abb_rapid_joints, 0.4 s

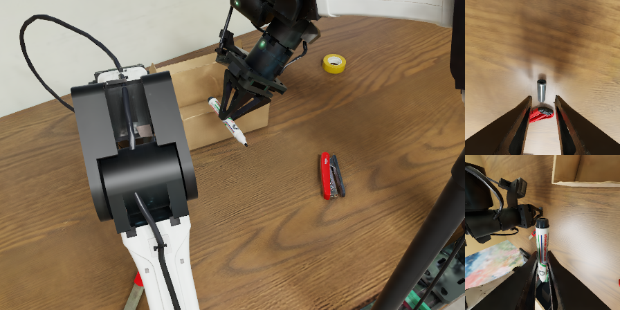R joints 21 113 97 -57 -39 25, 369 3 178, -2 66 -75, -1 -75 -66, 14. L joints -14 124 91 -57 1 -19, 391 160 36, -2 1 -100, 11 -99 -1, 36. Camera -93 260 694, 56 -32 -76, -50 -87 0
T_ROB_R: MoveAbsJ [20.7,113.0,96.6,-56.9,-38.6,25.2], vmax, fine, tool0;
T_ROB_R: g_MoveTo 14.1;
T_ROB_L: MoveAbsJ [-13.9,123.6,90.9,-57.4,0.9,-18.9], vmax, fine, tool0;
T_ROB_L: g_MoveTo 36.0;

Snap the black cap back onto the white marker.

T_ROB_R: g_MoveTo 0.0;
T_ROB_L: MoveAbsJ [-13.8,124.6,88.4,-54.5,0.8,-18.0], vmax, fine, tool0;
T_ROB_L: g_MoveTo 36.1;
